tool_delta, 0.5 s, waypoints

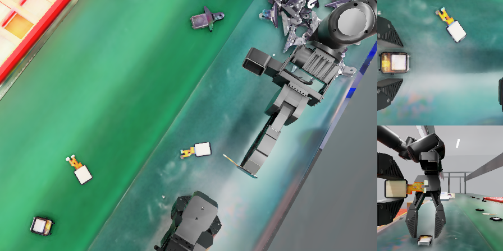R 118 562 27, -54 0 -84, 0 100 0, 33. L 26 688 -63, 20 93 32, 84 0 -54, 53. Camera 707, 0 98 19, 100 0 0

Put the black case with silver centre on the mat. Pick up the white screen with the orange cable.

R500500500500500500497 L519503473500512500501
